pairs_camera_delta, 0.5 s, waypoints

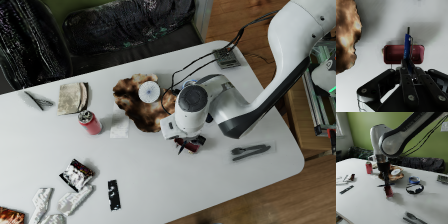R 72 104 829, 4 39 92, 86 45 -23, 10. Camera 881, 0 -46 -89

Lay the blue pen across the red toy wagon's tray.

position x=+12 y=-1 z=+6 rotation rx=+0.1 ry=+0.3 rz=-1.3 grip=-10
